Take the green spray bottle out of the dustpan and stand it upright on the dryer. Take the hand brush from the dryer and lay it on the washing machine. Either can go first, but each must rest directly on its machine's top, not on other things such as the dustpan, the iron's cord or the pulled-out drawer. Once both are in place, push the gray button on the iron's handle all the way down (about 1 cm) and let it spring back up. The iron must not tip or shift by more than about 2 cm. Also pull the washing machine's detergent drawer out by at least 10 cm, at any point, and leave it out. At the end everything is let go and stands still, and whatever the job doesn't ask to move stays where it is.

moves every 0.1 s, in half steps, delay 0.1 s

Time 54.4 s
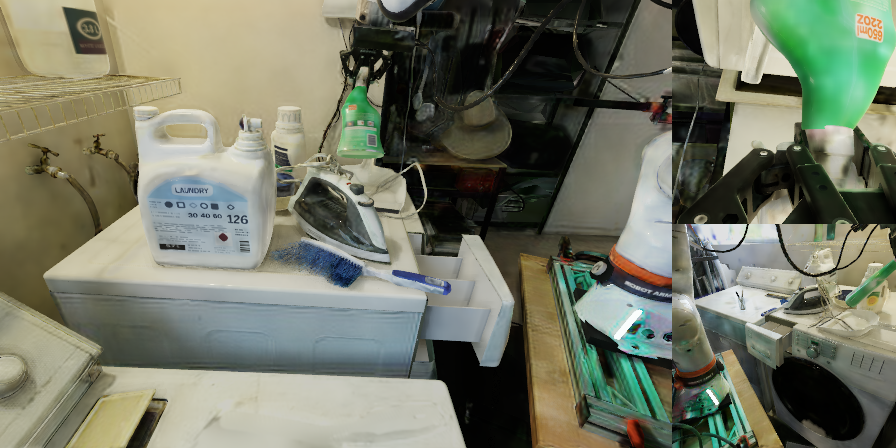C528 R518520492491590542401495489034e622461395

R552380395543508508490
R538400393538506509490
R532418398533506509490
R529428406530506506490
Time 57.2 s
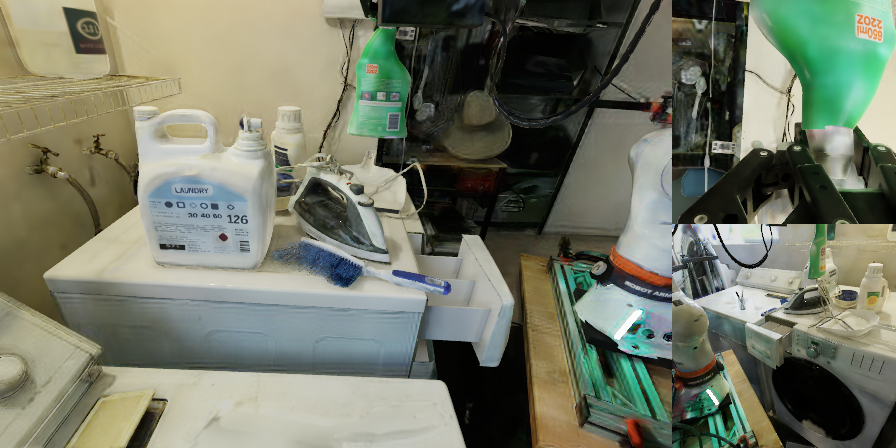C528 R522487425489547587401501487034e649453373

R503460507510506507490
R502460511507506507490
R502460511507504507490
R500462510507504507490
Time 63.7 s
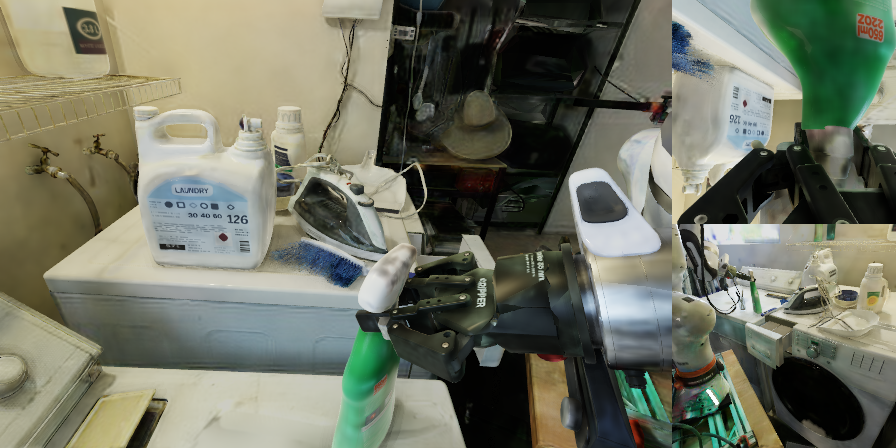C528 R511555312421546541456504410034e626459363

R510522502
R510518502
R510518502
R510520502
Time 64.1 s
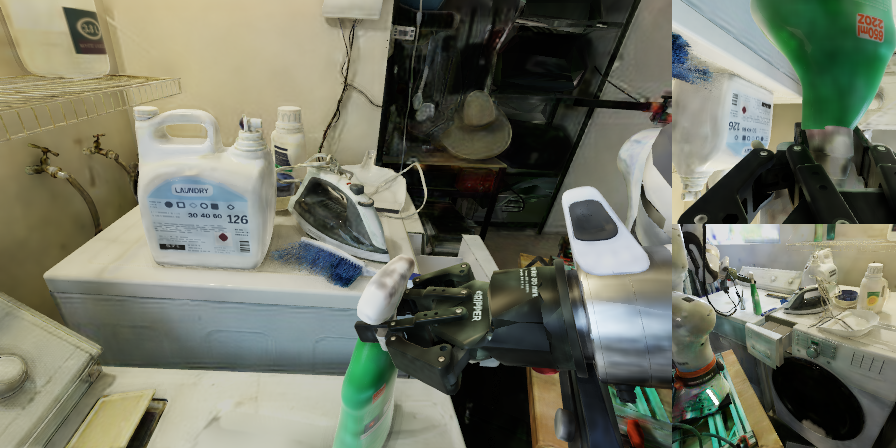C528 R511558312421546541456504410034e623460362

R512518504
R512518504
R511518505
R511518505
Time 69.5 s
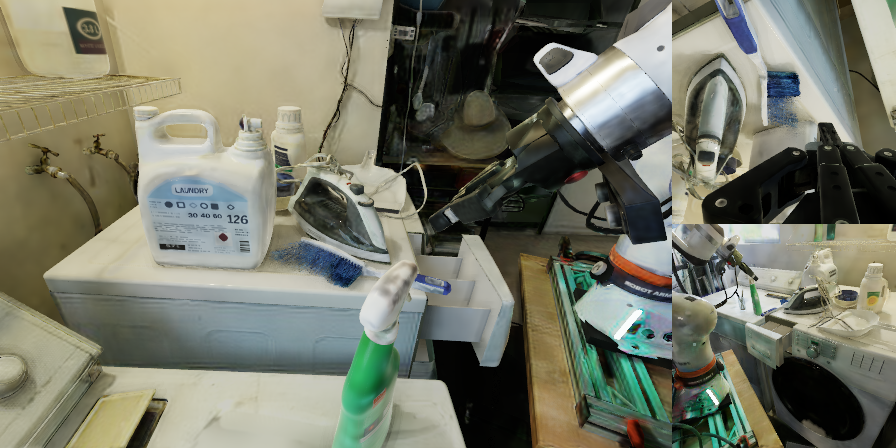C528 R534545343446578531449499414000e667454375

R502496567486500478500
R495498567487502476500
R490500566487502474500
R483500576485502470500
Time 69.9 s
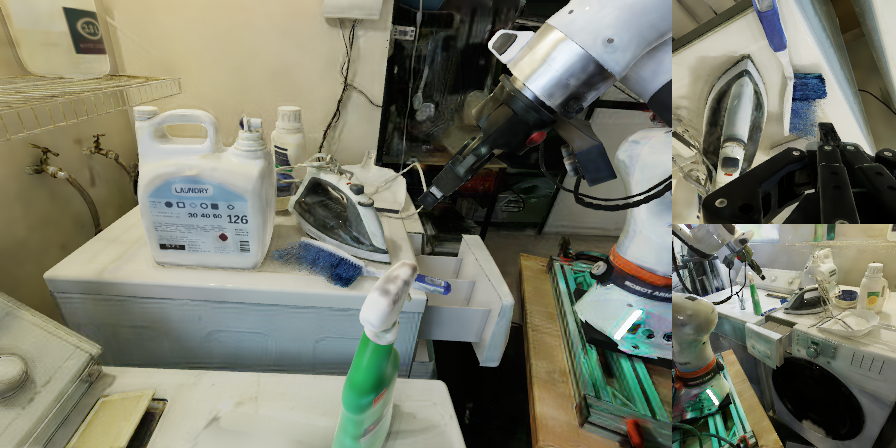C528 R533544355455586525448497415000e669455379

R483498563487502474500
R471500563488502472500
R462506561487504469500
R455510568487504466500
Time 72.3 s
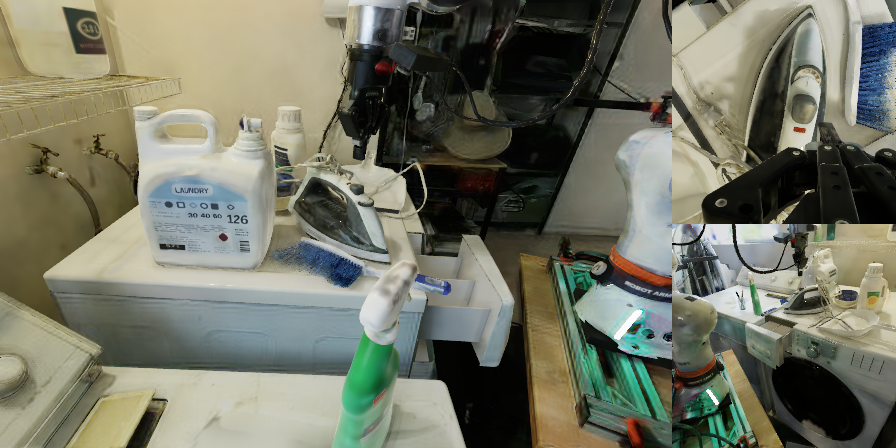C528 R512541394495600499441496419000e633455381

R500514503502500490500
R498512503501500491500
R496510502502500494500
R497506500
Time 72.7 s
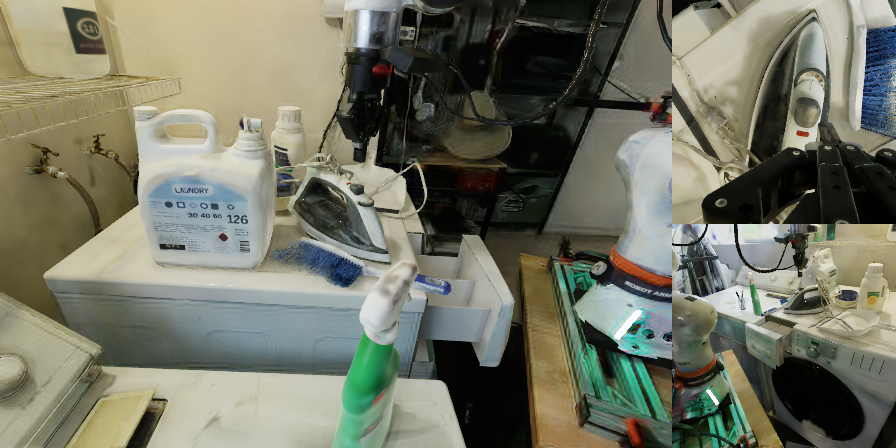C528 R512542394499600499441499419000e632455381

hold
hold
R503496500
R504496501
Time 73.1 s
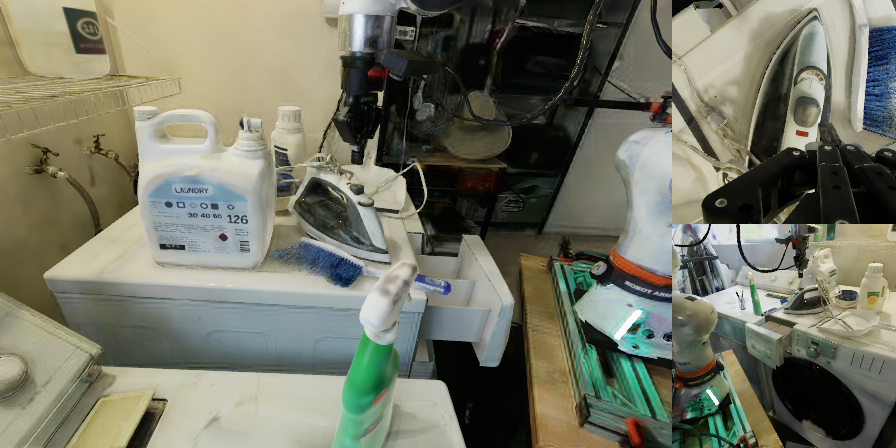C528 R512543394500600500441500419000e630456380

R504498501
R506498499
R506498499
R506498499
R506498499
R506498499
R506500499
R506502499
R504504498
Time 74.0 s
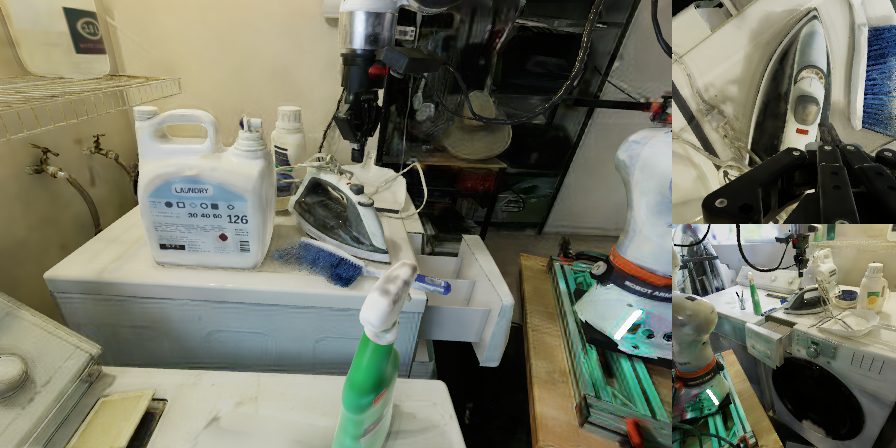C528 R512542394500600500441500419000e630456380

R503504500
hold
hold
hold
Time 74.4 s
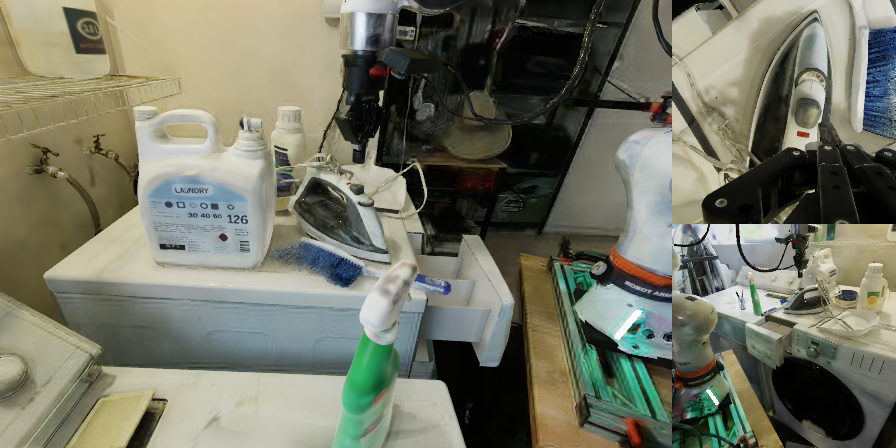C528 R512543394500600500441500419000e630456380

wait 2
R502524504
R504544505
R504558508
R504558508
R500544510
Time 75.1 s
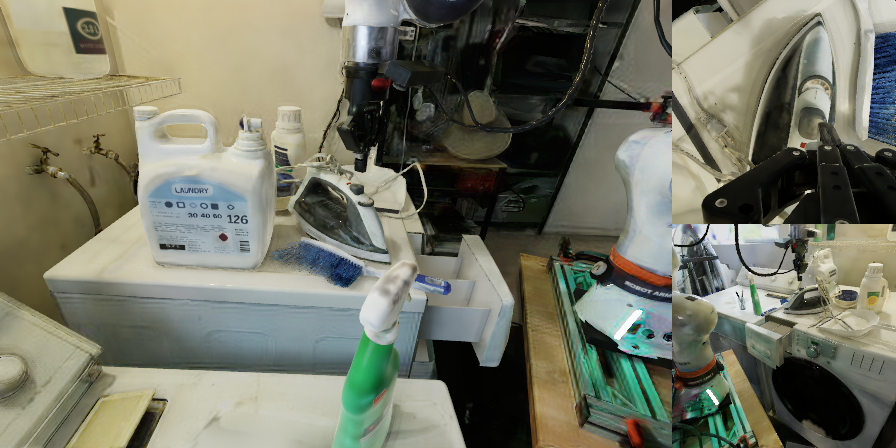C528 R514548394501600499441500419000e630456380

R496536509
R490530510
R489528509
R488526511
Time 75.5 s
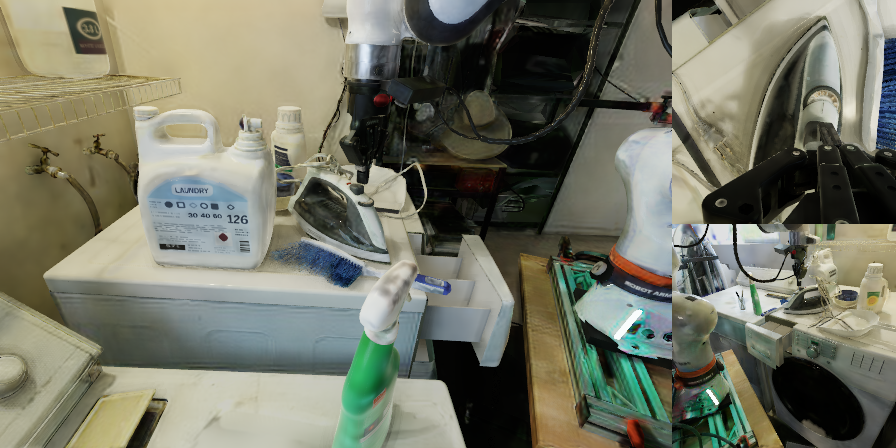C528 R515553394501600499441500419000e630456380

R486524510
R486524510
R484526509
R484530509
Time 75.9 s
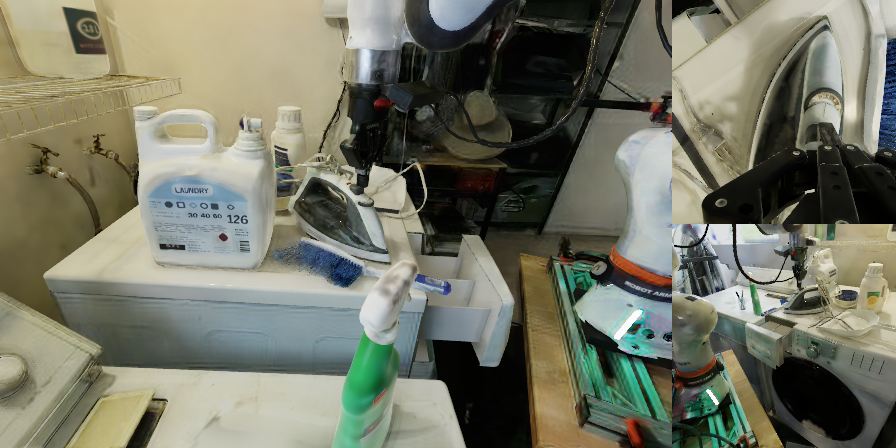C528 R515554394500600500441500419000e630456380

R484534509
R484532509
R484530509
R484528509
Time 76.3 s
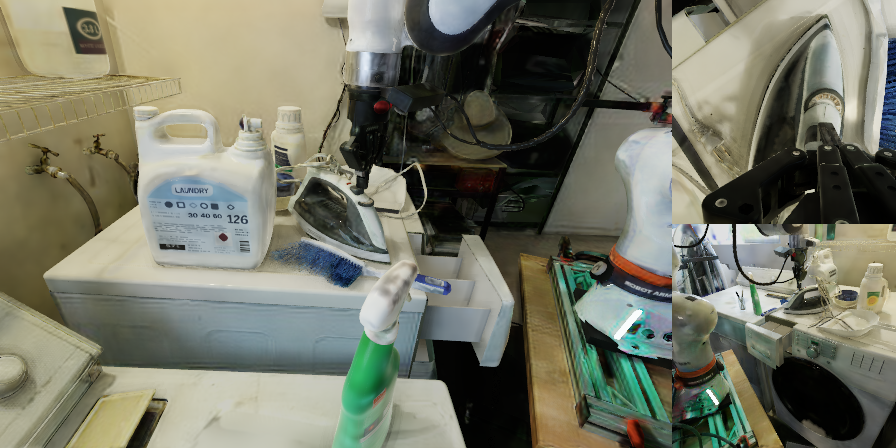C528 R515555394500600500441500419000e630456380

R484526509
R487522508
R488518506
R491514506
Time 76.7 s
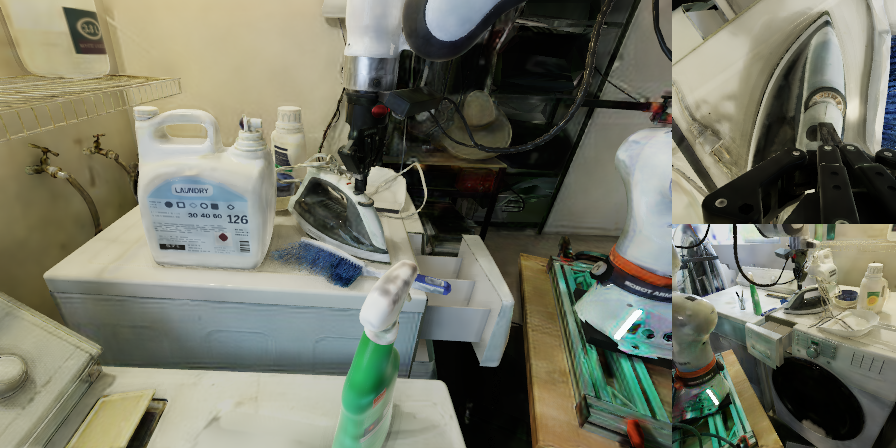C528 R514556394500600500441500419000e629456380

R491514506
R491514506
R494466505
R497418505
R510372502498500499540
R524338500498500499540
R526368498501500498540
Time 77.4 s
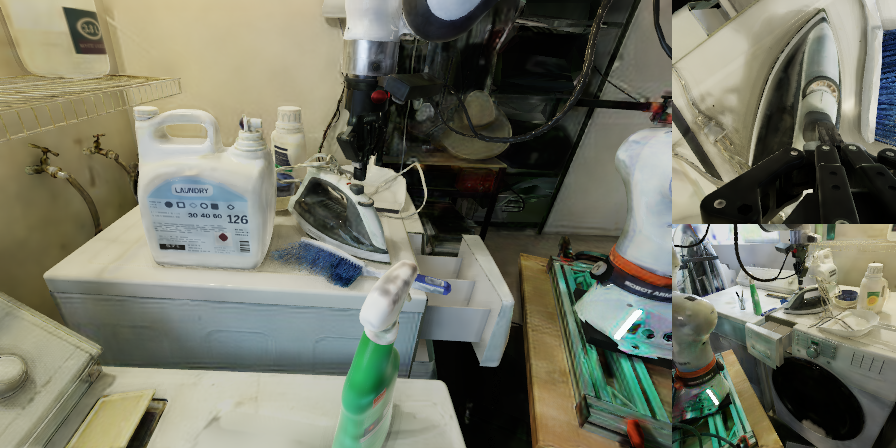C528 R514548395500600499440499420006e631456381

R523408499501500498540
R516452501502500497540
R512480504503500495540
R508488506503500495540
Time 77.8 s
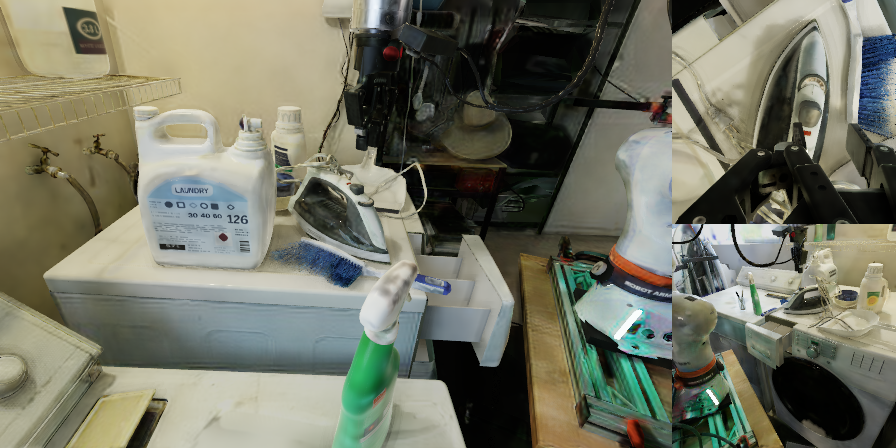C528 R516536394498600498441498419041e636454381

R505488506505500496540
R502488504504502498534
R500488503501502498525
R499490502500502500516
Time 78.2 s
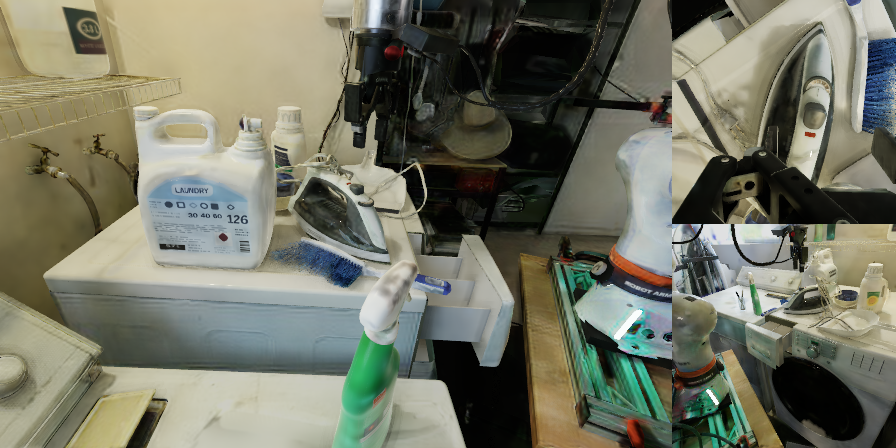C528 R517535395500600500442500419076e636454381

R499494502500502500508
hold
hold
hold
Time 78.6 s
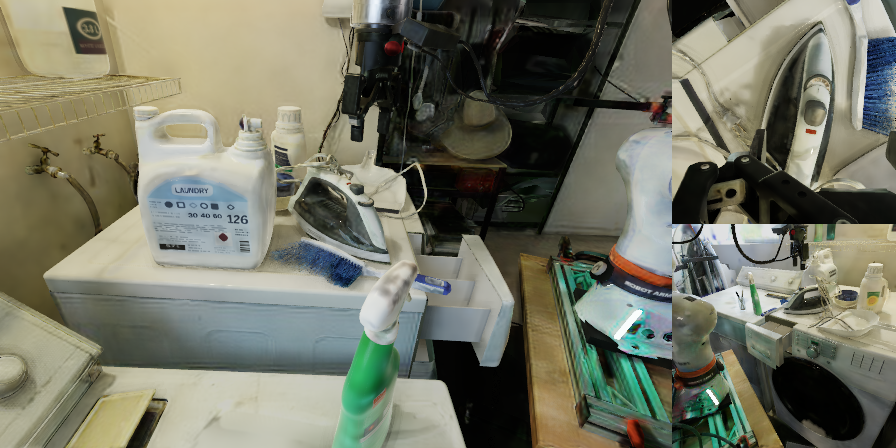C528 R517534395500600500441500419088e636454381

hold
hold
hold
hold
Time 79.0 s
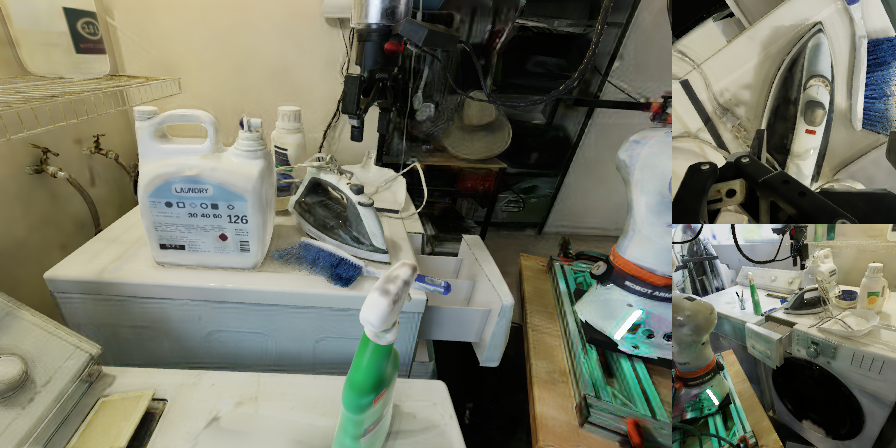C528 R517534395500600500441500419088e636454381

hold
hold
hold
hold
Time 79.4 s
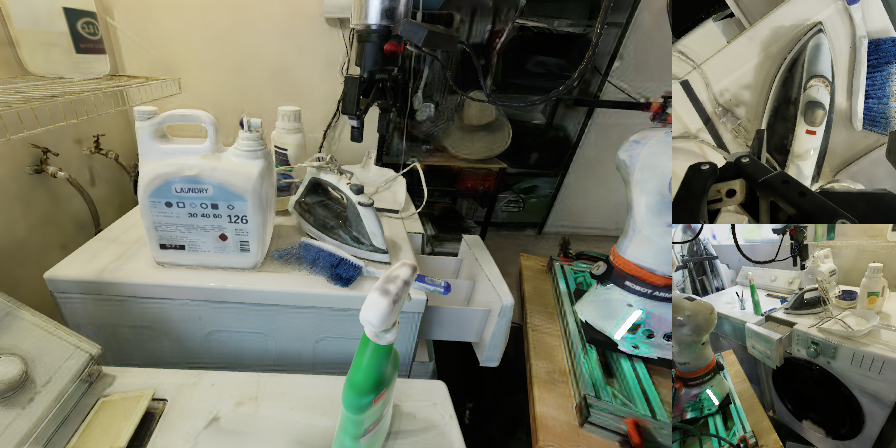C528 R517534395500600500441500419088e636455381

hold
hold
hold
hold
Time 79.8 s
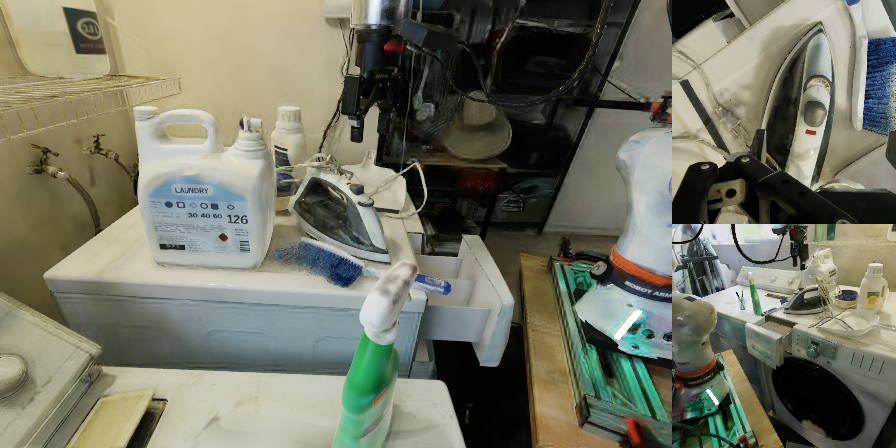C528 R517534395500600500441500419088e636455381

done
